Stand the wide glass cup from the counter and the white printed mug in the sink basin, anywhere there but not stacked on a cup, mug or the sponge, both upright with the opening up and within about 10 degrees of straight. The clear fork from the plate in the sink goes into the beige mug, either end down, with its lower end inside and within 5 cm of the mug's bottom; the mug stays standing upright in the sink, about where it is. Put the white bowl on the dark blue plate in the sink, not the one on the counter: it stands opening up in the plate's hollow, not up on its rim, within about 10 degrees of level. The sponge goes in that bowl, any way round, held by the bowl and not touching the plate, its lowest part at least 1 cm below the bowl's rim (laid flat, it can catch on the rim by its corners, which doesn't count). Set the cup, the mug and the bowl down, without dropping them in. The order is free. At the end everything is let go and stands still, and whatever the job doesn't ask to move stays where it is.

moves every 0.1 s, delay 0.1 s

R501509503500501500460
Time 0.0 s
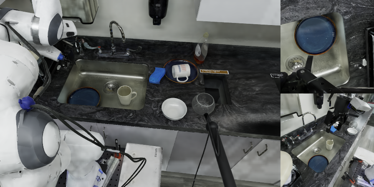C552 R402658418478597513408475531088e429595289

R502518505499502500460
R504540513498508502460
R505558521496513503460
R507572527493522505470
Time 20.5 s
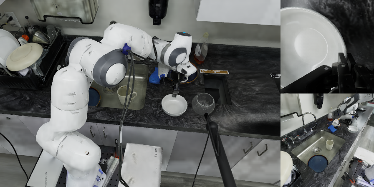C552 R543720419498597474509526596006e463606364

R494484496
R494484496
R496485497
R498487497
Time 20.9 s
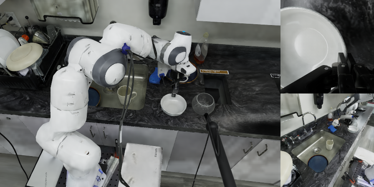C552 R542718419497596473509527596006e462605363

R501492497
R502497498
R502501499
R501503500
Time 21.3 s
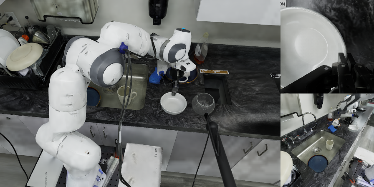C552 R542715418498596472510528595006e461604362

R500503500
R500503501
R500503500
R500503500
R501503500
R501503500
R501502500
hold
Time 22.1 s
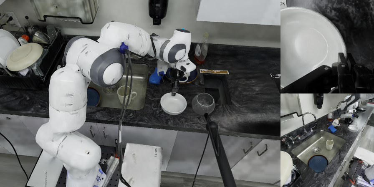C552 R542716418497596471510529595006e461604363

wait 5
R493498504
R484497506
R463495512
R443493516501501500495
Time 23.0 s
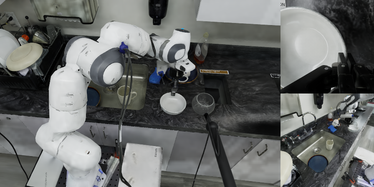C552 R540716419498596471509529595006e460604363

R424493518501504500495
R413494518501507500495
R408497515501511501495
R408501513501513501495
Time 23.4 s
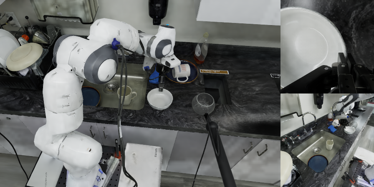C552 R521716427497596471514529595006e454601362

R409505512502516501495
R410508513502518501495
R411510515503519501495
R412511517503520501495
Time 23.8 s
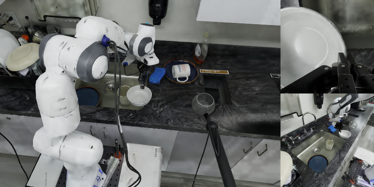C552 R496718432494595471527530591006e448598359

R413511518503521502495
R414512519503521502495
R415512519503522502495
R415512520502522501495
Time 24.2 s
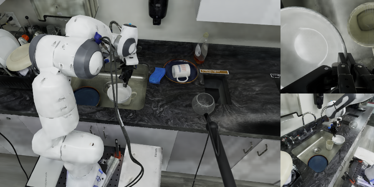C552 R471722439489596473544529585006e442597359

R416514520502521501495
R416515521502521501495
R418521522502520502495
R420526522501519502495
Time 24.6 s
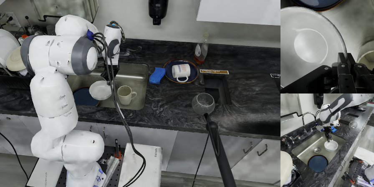C552 R446726446485596477560527575006e437598361

R426536522501517502495
R430544522501515501495
R441556520500511502495
R450564518500509502495
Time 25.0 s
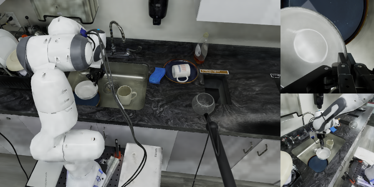C552 R424736451482596481571527566006e432601367

R467566515500506502495
R479566513500505502495
R489552511500504502495
R493538510501503502495
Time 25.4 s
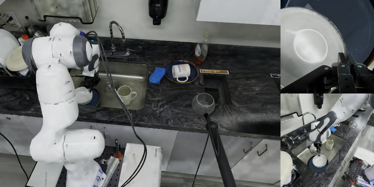C552 R414755453481596481573527563006e429609378

R494522509501503503495
R493512508502502503495
R493508506502502503494
R493508504501501503495
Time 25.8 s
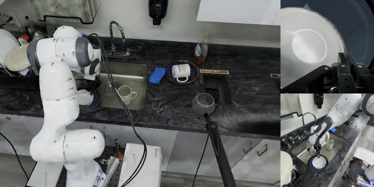C552 R414761454481596481574527561006e428614383

R494508504501501503495
R494508503501501503495
R494508503501501503495
R494508503501501503495
R495508502
R496508501
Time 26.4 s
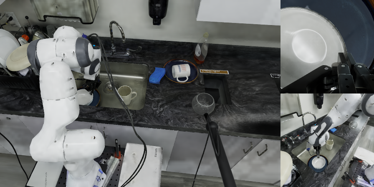C552 R413761455480596481575527561006e428615383

R497508500
R497508500
R497504500501500501527
R497500500501500501527
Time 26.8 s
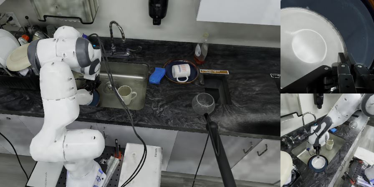C552 R413761455480596481575527561007e428615383

R497500500501500501525
R499499500500500501515
R502489501500500501506
R504480502
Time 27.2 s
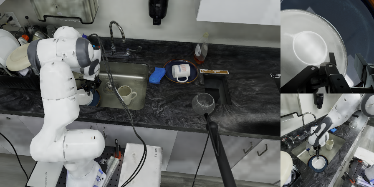C552 R412762455480596482575527561033e428615383

R515460502500498501500
R527441500499495500500
R546429497498487498540
R560425494498480497540
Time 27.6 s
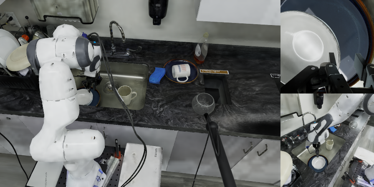C552 R416755458480596482573527563034e429612381

R569432491497473495540
R572441489496468494540
R570451489496464493534
R566459490496463493524
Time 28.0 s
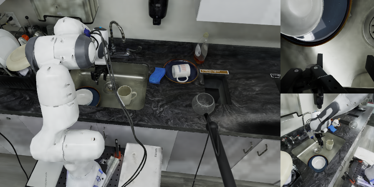C552 R435736459491597478556524579069e433606374

R563463491495462493515
R562465491495462493505
R562466492495462493500
R562467492495462493500
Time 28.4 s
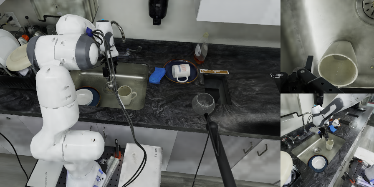C552 R454727459507597475525522594088e436604371

R563468493495462493500
R563468494495463493500
R565470496495463493500
R567473500496462493500
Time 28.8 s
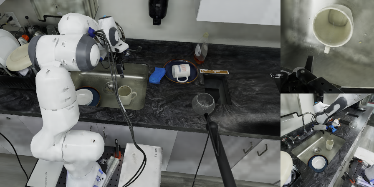C552 R472720460523595477490525596088e438603369

R571478505497462493500
R574482508497462493500
R577491510497464493500
R579499512497466494500
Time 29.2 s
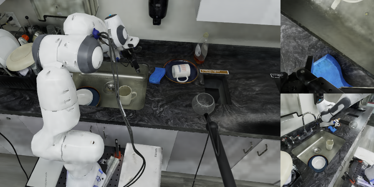C552 R493715464537592486458530586088e442602368

R572512511497473495500
R564523511497479496500
R545523509498487497500
R529520508498492497500
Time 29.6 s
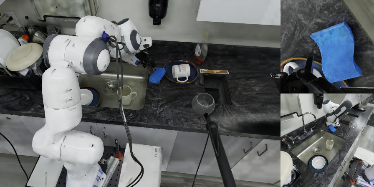C552 R513718467543590495439533572088e447605370

R516510506499495498500
R509502505499496498500
R507496503500497498500
R506494501500497498500
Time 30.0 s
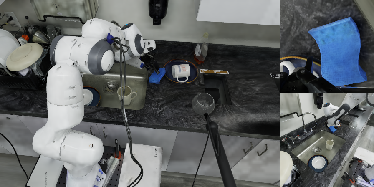C552 R517723468544590496437534570088e449608374

R506495500500498498500
R506495499
R505496499
R503497499
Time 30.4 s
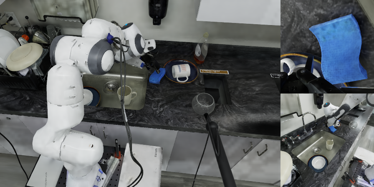C552 R518722469545589496437534569088e449608374

R501498499
R500498499
R499498499
R499498499
R499498499
R499499499
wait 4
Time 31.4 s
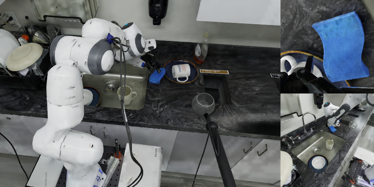C552 R519722469545589497436535569088e449608374

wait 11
R503507500501499502500
R506515499503498503500
R511527500504498504500
R516537500505498505500
R516535502503499504500
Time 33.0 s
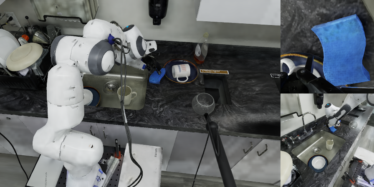C552 R520725468544590499435533568088e450608374

R513531504502499503500
R508521506
R504513508
R503508509
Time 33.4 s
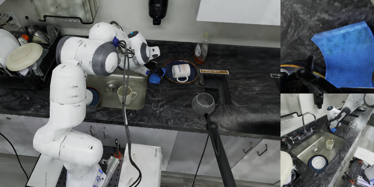C552 R523732466542591501433531568088e453610375

R504506508
R504506508501500502460
R504506507501500501460
R504506507501500501460
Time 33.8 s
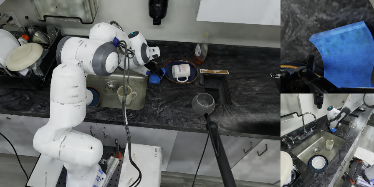C552 R523732467541591501433529568080e453611376

R503505505501500500460
R501503503500501500460
R500503501500500500460
R500497500500500500460
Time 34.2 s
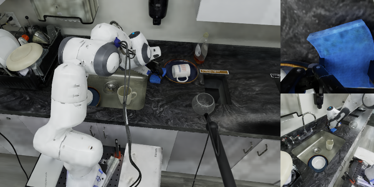C552 R524733468541591502433529568059e453612377

R499492499500500500460
R497476498
R494461497
R492456494
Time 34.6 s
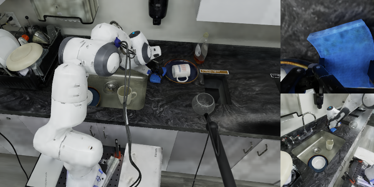C552 R524732470541591503432528568059e453612376

R490455490
R490466487
R491477486497501501490
R491487485497501501490
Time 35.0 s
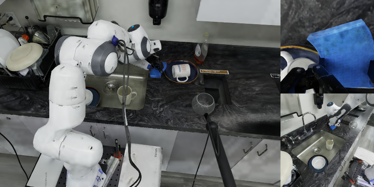C552 R524723471542591505432528568059e452609374

R492491486497501501490
R493492486
R493491486
R493491488
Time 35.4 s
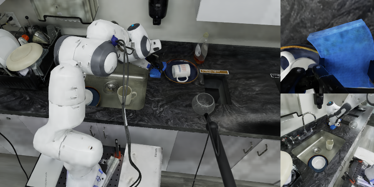C552 R523722470541591503433528568059e452608373

R494492491
R495495494
R497498497
hold
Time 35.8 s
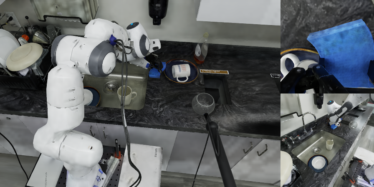C552 R522720467541591502433529568059e451606371

R500502501
R502502502
R502501502
R503501502
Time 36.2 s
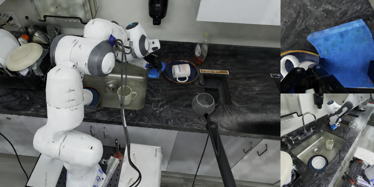C552 R521720467540591502432529568059e451606370

R503501502
R503501502
R502501502
R502501503
R501501503
R501501503
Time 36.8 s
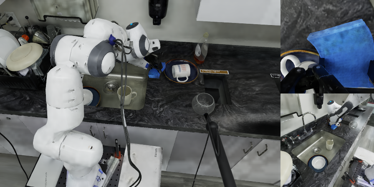C552 R521720467541591502433529568059e451606370

R502501503
R502501503
R502501503
R501501502
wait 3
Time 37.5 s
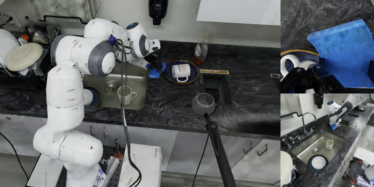C552 R522720467541591502433529568059e451606371

hold
R491498499
R483496497
R460493492499500502490
R441490485498501504490
R422490477495501506490
R411489471493501508490
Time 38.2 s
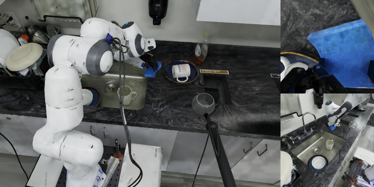C552 R512720469539592501431528567059e448605370

R407491468492500510490
R408493466491500511490
R410495465490500512490
R413496464489500513490
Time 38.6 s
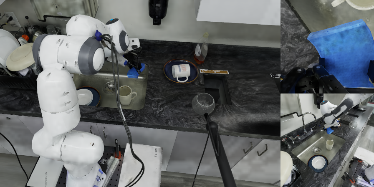C552 R485719464530595495428526564059e442600365

R414495465489500513490
R415495465488499513490
R416494466488498513490
R416493466488497513490
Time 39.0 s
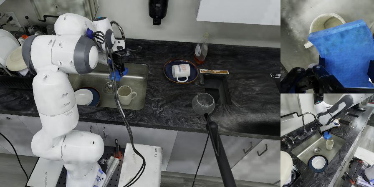C552 R459720458517597484425523562059e438599363

R417494466488497513490
R418494467488497513490
R420500468489497513490
R422505470489497512490
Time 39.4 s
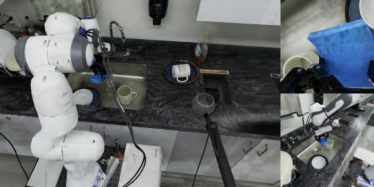C552 R436720451505597475422519559059e434598362

R428520473490497511490
R433534474490497510490
R445552478491498508490
R456566482492499506490
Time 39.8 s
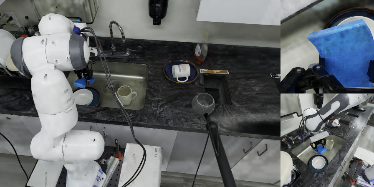C552 R409725443493593465418514555059e430600366

R472574488495499504490
R482577492497500502490
R491565496
R495552498
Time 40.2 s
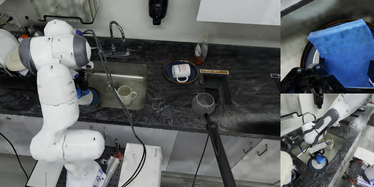C552 R400746439490591460417514553059e428608376

R497531501
R498517502
R499505503
R499500502
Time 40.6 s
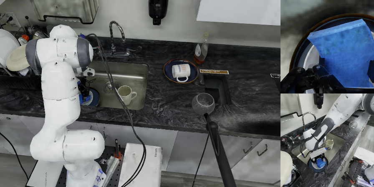C552 R399758439489591459417515554059e428614382

hold
hold
hold
hold
R500499499501499500519
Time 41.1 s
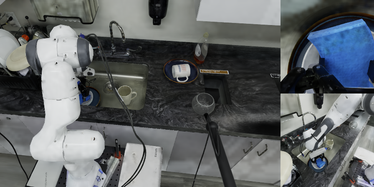C552 R399758439489591459417514554059e427614383

R501499499501499500519
R501499498501499500519
R502499498500499500512
R503490498
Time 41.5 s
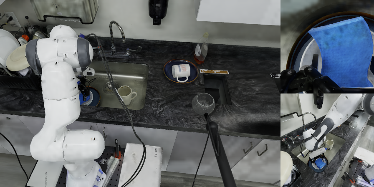C552 R399758440489591460417514554077e427614382

R504481499
R511460500
R519440501
R535427498499500500460
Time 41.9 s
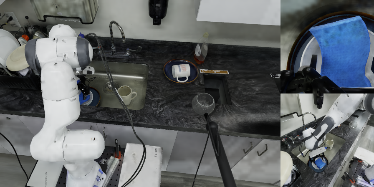C552 R399754441489591461417513554078e428612380

R549422495499500500460
R563428489500502500460
R571437484501503500470
R576447479503505500480
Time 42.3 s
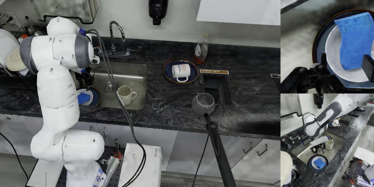C552 R412734444488592462417512555050e432604371

R578454476504507500490
R578459474506508500500
R578462473507509500500
R578465473508510500500
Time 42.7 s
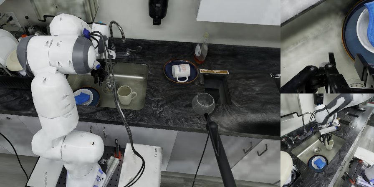C552 R436721441486594469421508561034e437597359

R578468475510511500500
R578472477511512500500
R578474478512512501500
R577476479513513501500
